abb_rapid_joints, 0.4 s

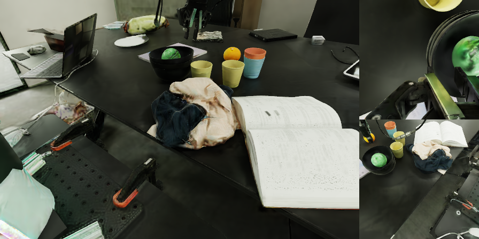R joints 7 58 13 -55 -4 104 -49, 712 208 151, -18 8 -98, -89 41 20, 33. Camera 56 -314 371, 60 54 -59, 66 -75 -3
MoveAbsJ [7.0,57.9,12.9,-54.8,-4.3,103.8,-49.3], vmax, fine, tool0;
g_MoveTo 33.4;

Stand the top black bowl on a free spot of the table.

MoveAbsJ [7.9,63.4,12.1,-53.4,-5.6,108.5,-49.5], vmax, fine, tool0;
g_MoveTo 33.5;
